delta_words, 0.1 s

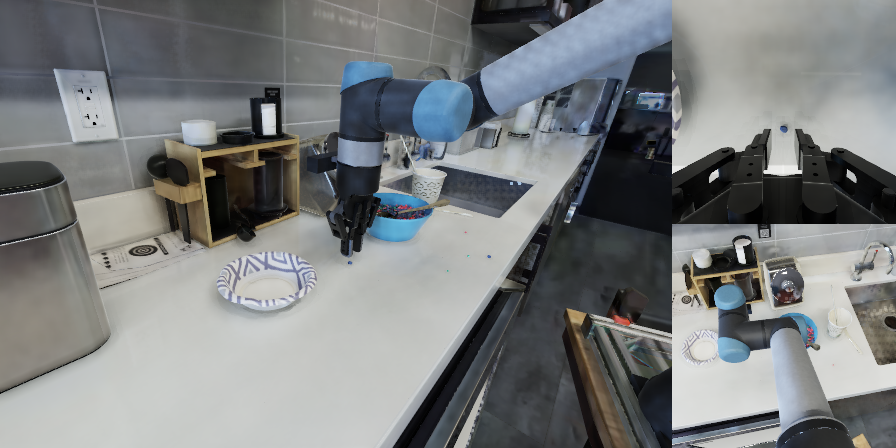R 45 279 538, -1 100 0, 64 0 77, 22. Camera 476, 2 41 91, 100 -5 0

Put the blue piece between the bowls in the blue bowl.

R right 1 down 4 tipaway 0 open 1
